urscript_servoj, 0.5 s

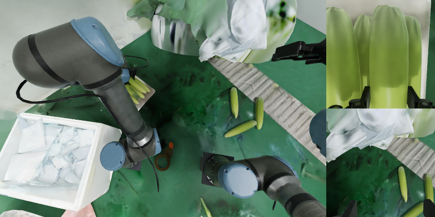R joints -72 -55 -110 -78 84 16, 377 -300 672, 48 2 -88, 1 -100 -2, 87. L joints -60 -122 -119 -29 91 -30, 512 394 165, 2 3 -100, 86 -51 0, 51. Camera 77 4 1003, 28 12 -95, 16 -98 -8
servoj([-1.2591, -0.9526, -1.9264, -1.3632, 1.4645, 0.2760]) # right
rq_move(0) # right
servoj([-1.0517, -2.1303, -2.0799, -0.5026, 1.5874, -0.5210]) # left
rq_move(106) # left

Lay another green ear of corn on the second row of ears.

servoj([-1.0506, -2.0904, -2.0781, -0.5442, 1.5874, -0.5198]) # left
